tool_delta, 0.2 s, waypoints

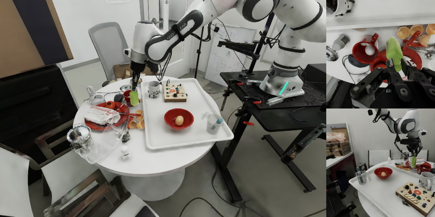R -165 460 753, -25 97 -3, 9 -1 -100, 18. Camera 636, 0 63 78, 100 0 0

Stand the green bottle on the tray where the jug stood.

R509497485502503499482
